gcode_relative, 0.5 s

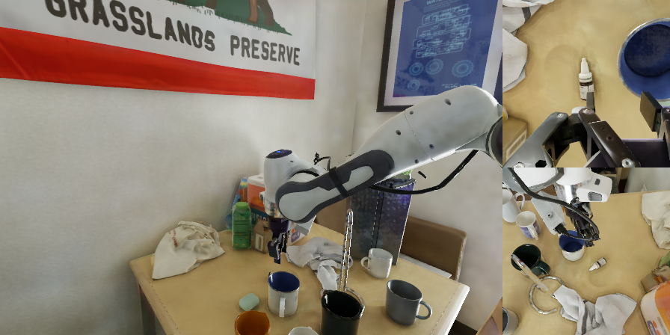R 750 70 142, 10 -18 -98, -42 88 -21, 49. Camera 257 577 573, 77 -60 -21, -61 -79 2

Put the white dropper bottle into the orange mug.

G91 G1 X24.2 Y-11.5 Z-31.2 A0.7 B0.2 C1.4 S49.9
